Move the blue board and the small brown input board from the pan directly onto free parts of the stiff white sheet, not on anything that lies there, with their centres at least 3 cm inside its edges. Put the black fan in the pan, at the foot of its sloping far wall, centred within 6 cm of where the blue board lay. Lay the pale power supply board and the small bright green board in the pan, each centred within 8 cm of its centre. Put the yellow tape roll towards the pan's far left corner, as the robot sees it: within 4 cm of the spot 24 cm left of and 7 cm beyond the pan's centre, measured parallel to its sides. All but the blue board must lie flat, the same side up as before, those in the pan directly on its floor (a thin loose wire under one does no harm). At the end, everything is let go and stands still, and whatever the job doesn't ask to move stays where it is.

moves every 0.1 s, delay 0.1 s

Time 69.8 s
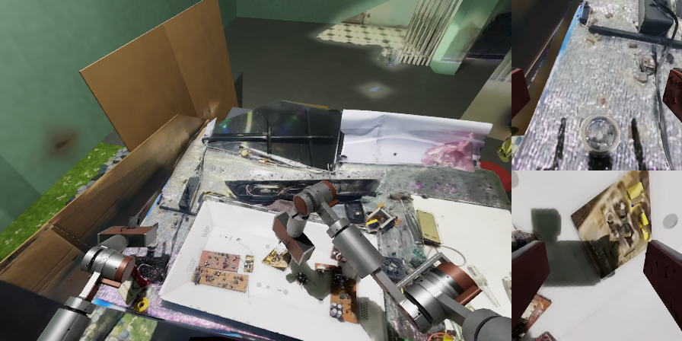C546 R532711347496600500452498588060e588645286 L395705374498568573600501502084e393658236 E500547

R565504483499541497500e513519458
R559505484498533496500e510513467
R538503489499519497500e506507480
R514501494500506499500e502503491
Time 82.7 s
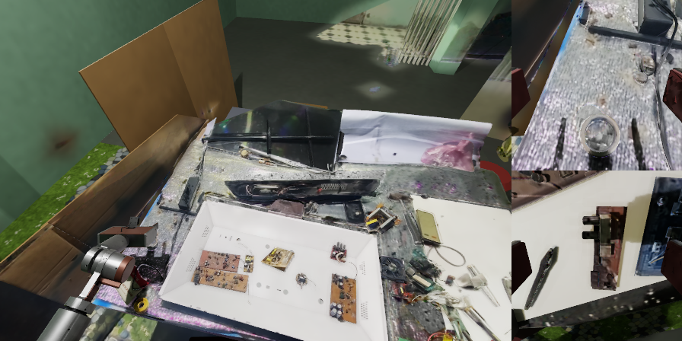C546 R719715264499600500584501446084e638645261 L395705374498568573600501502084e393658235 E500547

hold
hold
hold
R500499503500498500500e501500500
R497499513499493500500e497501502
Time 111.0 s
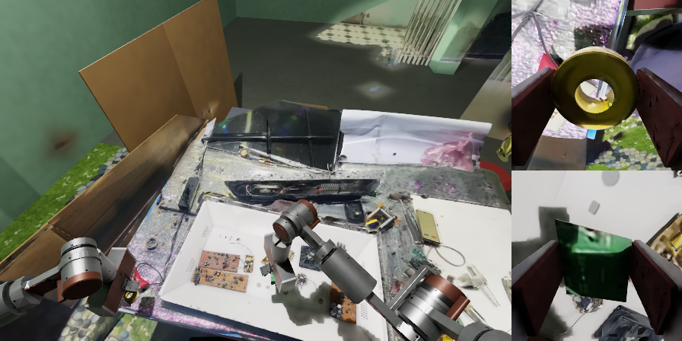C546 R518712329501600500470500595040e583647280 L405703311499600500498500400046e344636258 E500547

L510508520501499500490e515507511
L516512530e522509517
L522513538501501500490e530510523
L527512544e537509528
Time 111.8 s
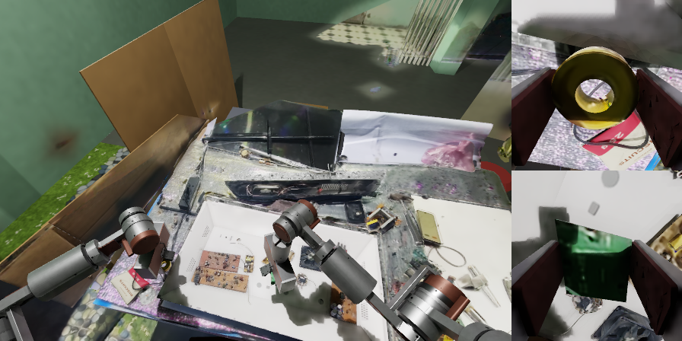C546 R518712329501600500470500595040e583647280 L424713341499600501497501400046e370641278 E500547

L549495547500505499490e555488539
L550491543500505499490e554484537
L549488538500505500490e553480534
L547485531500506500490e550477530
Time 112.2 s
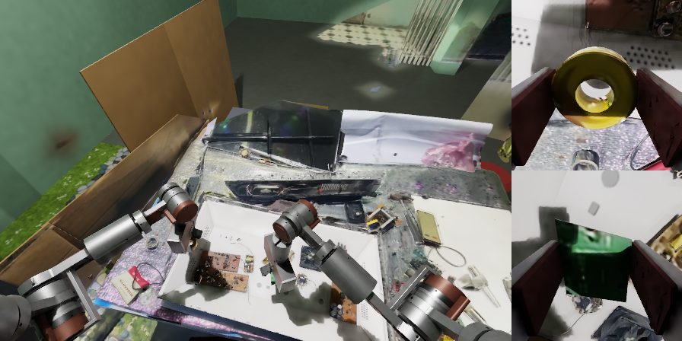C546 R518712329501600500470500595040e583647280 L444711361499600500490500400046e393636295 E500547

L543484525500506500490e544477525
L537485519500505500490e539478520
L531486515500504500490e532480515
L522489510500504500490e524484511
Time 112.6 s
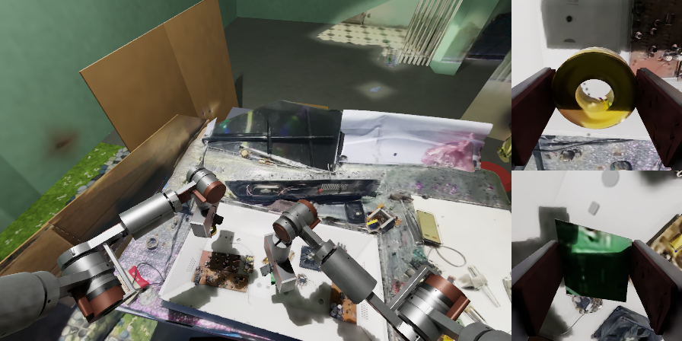C546 R518712329501600500470500595040e583647280 L459706370499600500483500401046e409628304 E500547

L513493505e514490506
L505497502e506495503
hold
hold
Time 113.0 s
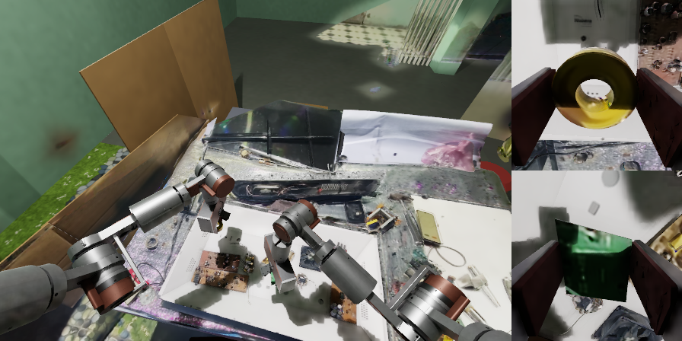C546 R518712329501600500470500595040e583647280 L465703373499600500480500402046e415624307 E500547

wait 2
R500504500 L500506500
R500507500 L500512500
R500508500 L500513500
R500509500 L500513500e500495505
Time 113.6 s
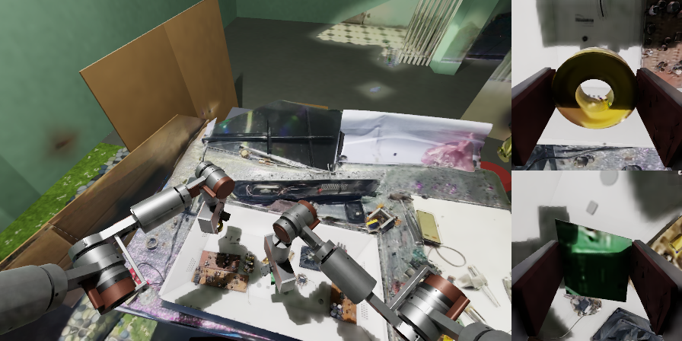C546 R518714329500600500470500595040e583647280 L465706373499600500480500402046e416624307 E500547

R500509500 L500514500e500494505
R500508500 L499514500
R500508500 L500513500
R500508500 L501512500
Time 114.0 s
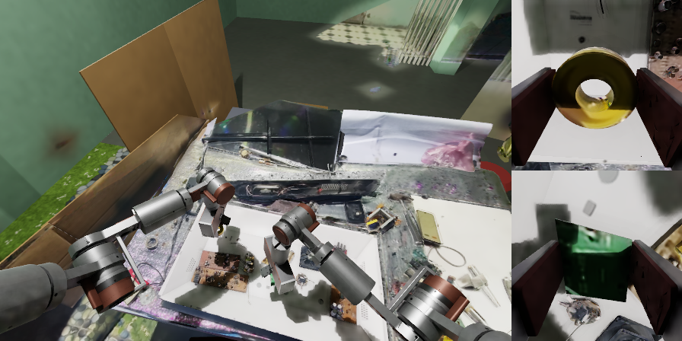C546 R518717330500600500470500595040e583648279 L465712373499600500480500402046e416623308 E500547

R500508500 L500512500
R500508500 L500513500
R500508500 L500513500
R500508499 L501513500
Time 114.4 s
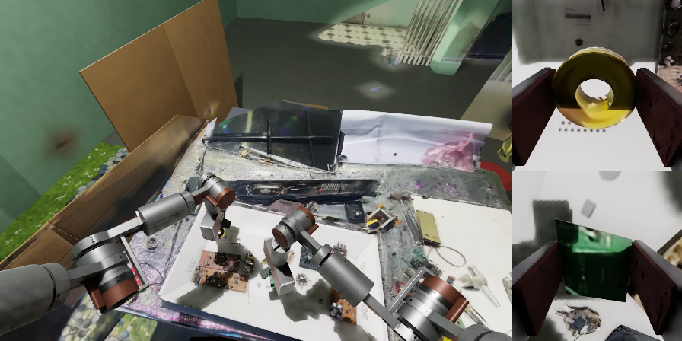C546 R518721330500600500470500595040e582648279 L465717373499600500480500402046e418623308 E500547

R500508499e504500502 L501513500e508494504
R500509500e504499503 L500513500
R500509499 L500513500
R500507500 L501512500
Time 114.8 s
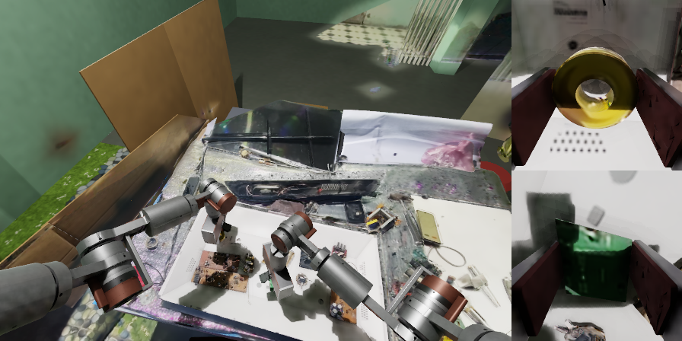C546 R518725328501600500469500595040e583648279 L465724373499600500480500402046e421621308 E500547

R500506500 L500508500
R500505500 L500505500
R500504500 L501504500e507494502
R500505500 L501504500e508494503
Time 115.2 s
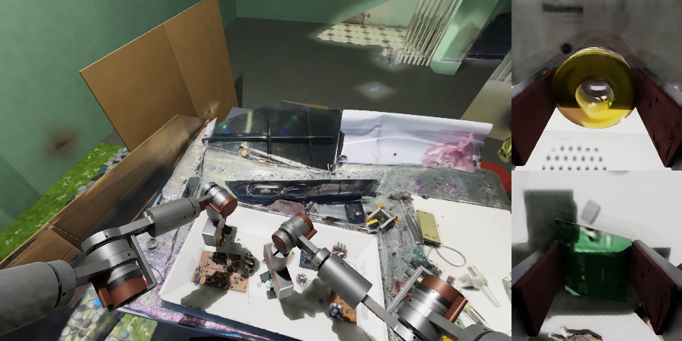C546 R518728329501600500470500595040e583648279 L465728373499600500480500402046e424620309 E500547

R500503500500500500514 L500502501500500500514
R500500500500500500512 L500500500499500500512
R500500499500500500507 L500500500500500500506
hold
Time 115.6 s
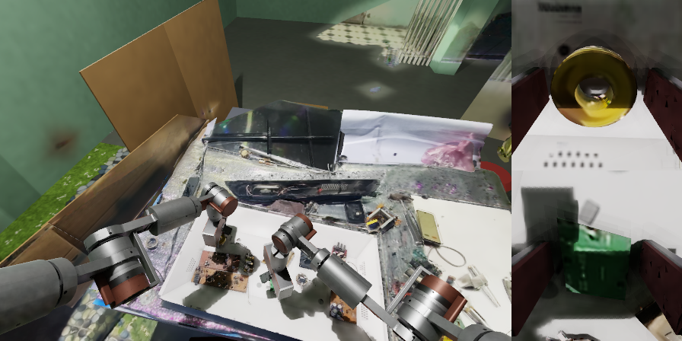C546 R518729329501600500470500595054e583648279 L465729373499600499479499402059e425619310 E500547

hold
hold
hold
R500494500 L500493500
R500488500 L500487500
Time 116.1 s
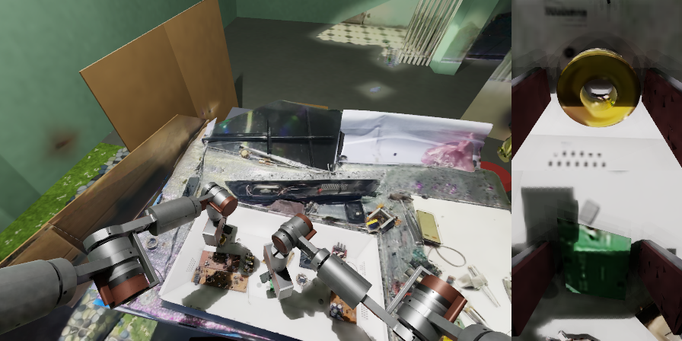C546 R518728329501600500470500595053e583648279 L465728373500600500479500402057e424619309 E500547

R500486500 L499487500
R500486500 L499488500
R500488500 L500489499
R500489500500500500515 L500489499500500500513
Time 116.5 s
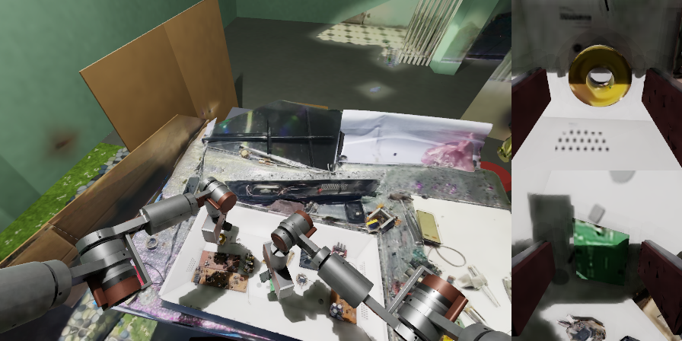C546 R518723328501600500469501595053e583648279 L466722374500600500479500402057e420621309 E500547

R500487499500500500515 L499488498500500500513
R500486498 L498488498
R499487498e505498506 L498488498
R499487498e505498506 L499488498
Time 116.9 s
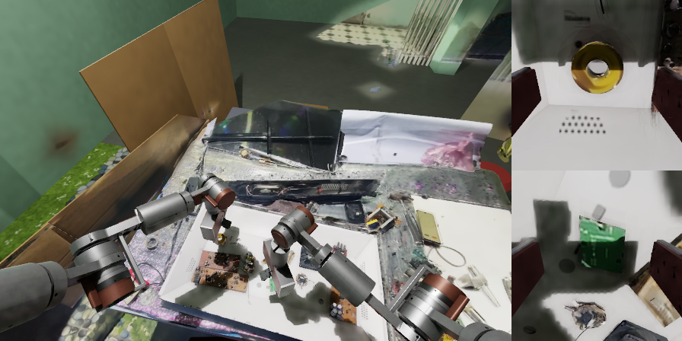C546 R518717327501600500469501595067e584648280 L465717373500600500479500402070e416622309 E500547

R500486499 L499488498
R500487499 L499488498
R500488499500501500517 L499489498500500500514
R499487498500501500517 L499488498500500500514
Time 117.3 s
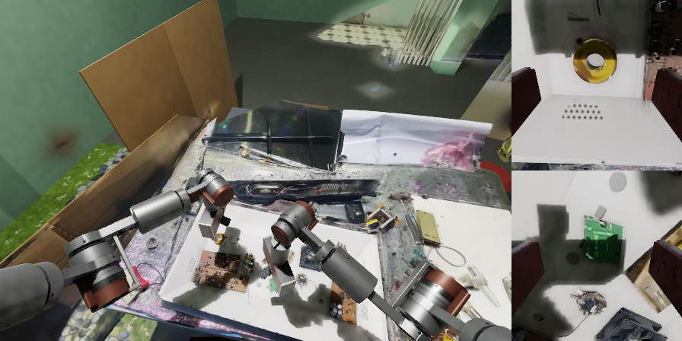C546 R518712327501600500469501595074e585647282 L465711372500600501479500402075e413623309 E500547

R499486498 L499487498
R499486498 L499488498e500502498
R499486498 L499488498e500502498
R499487498 L500488497
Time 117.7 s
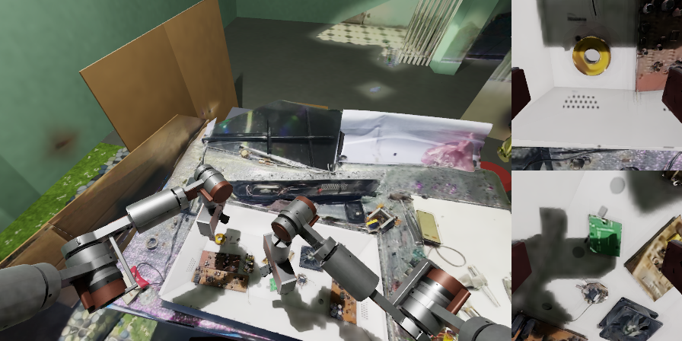C546 R518706326501600500470501595084e584646283 L465706371499600500479500402083e411624308 E500547

R500488499 L500488498
R500493499 L499494499
hold
hold
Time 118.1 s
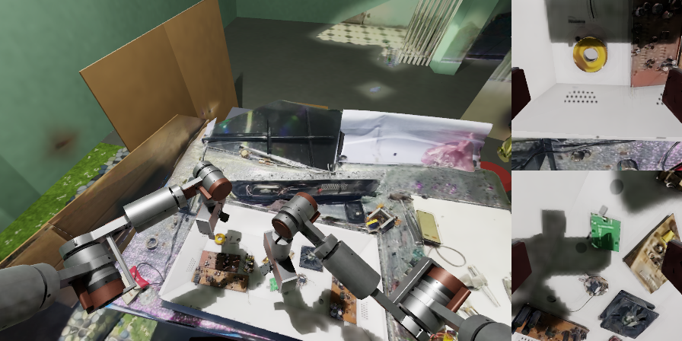C546 R518702325501600500470501595084e584646284 L464702371499600501479500402083e410624308 E500547

hold
hold
hold
hold
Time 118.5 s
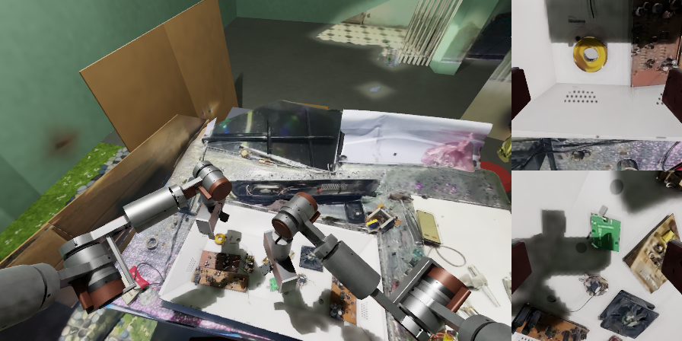C546 R518702325501600500470501595084e584646284 L464702371499600501479500402083e410624308 E500547

hold
hold
hold
hold
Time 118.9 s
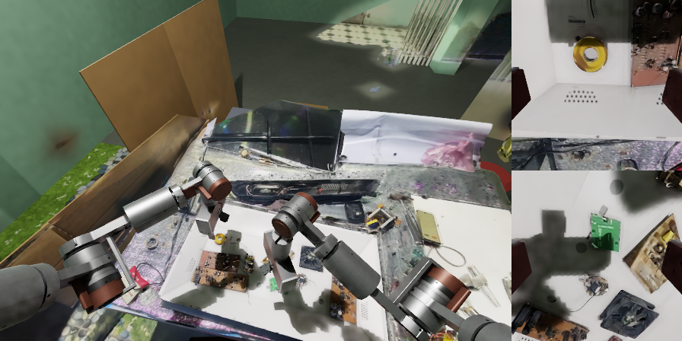C546 R518702325501600500470501595084e584646284 L464702371499600501479500402083e410624308 E500547

hold
hold
hold
hold
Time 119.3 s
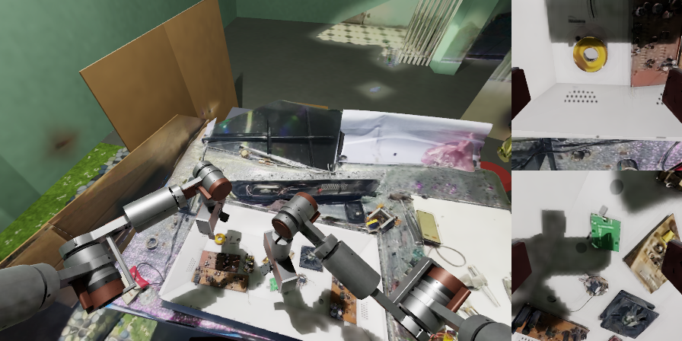C546 R518702325501600500470501595084e584646284 L464702371499600501479500402083e410624308 E500547

done
